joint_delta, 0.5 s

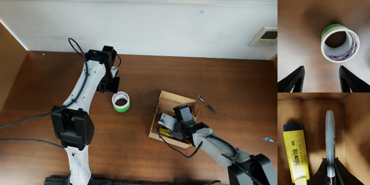R joints 21 91 40 -17 0 -50, 299 -129 35, 36 16 -92, 89 -34 29, 12. L joints -9 125 119 -85 0 -4, 417 185 150, -1 0 -100, -8 -100 0, 50. Camera 69 33 848, 45 2 -89, 5 -100 0

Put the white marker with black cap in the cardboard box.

R495516504494491499496 L500500500500500500499
